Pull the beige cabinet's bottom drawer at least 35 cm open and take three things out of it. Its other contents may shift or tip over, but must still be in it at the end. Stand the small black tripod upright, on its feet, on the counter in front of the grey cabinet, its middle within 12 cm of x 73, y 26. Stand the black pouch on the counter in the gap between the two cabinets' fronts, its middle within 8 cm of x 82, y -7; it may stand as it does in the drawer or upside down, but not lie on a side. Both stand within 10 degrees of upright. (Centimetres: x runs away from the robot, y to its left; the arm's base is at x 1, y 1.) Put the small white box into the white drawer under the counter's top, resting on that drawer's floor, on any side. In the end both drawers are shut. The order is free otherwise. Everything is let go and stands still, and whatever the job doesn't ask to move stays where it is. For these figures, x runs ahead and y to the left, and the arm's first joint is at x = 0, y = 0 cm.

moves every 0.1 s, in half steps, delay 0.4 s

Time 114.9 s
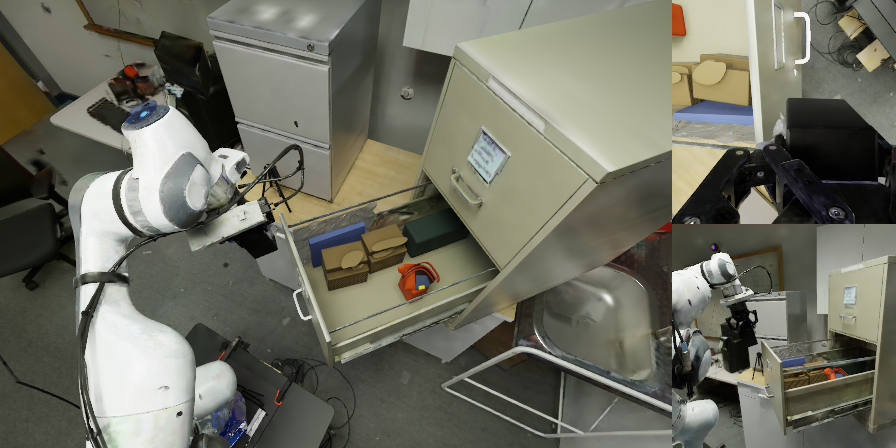C555 R460656351522597505408523468056e443638241

R488514501495496506490
R490512502495496506490
R495510502496498505490
R498504504
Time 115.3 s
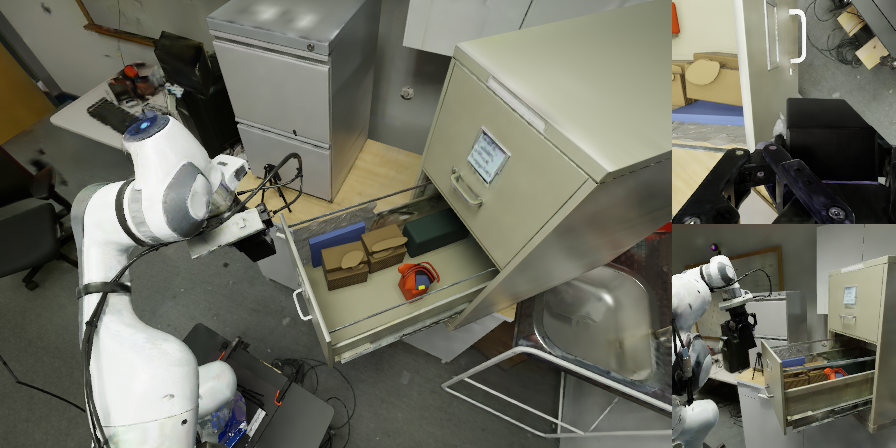C555 R459658350521597507408522468056e444640239

R503502504
R503500504
R504498502
R504496502
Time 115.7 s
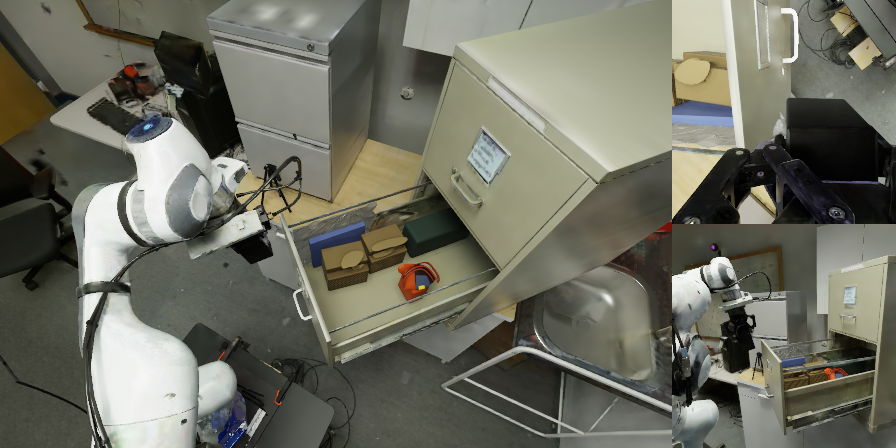C555 R457660349519598505407520468056e444640239

R502496501
R502494501
R500494500
R500496500
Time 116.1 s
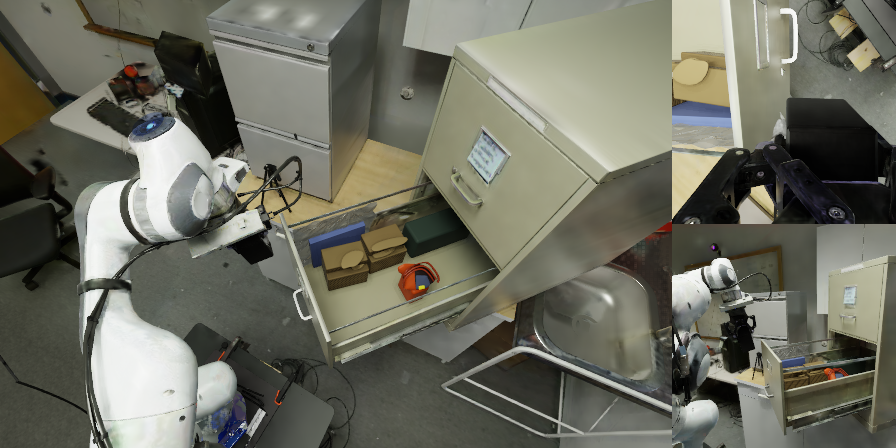C555 R457660350519598504408519467056e443639239

hold
hold
hold
hold
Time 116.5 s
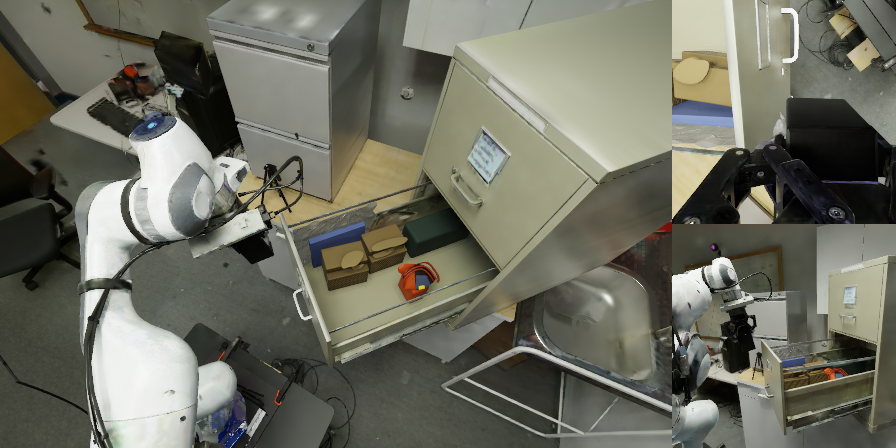C555 R457660350518598505408519467056e443639239

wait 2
R493528501
R488558503501500498490
R482586505
R485578504
R489586499507504499490
R495590497510504498490
R499602497510504498490
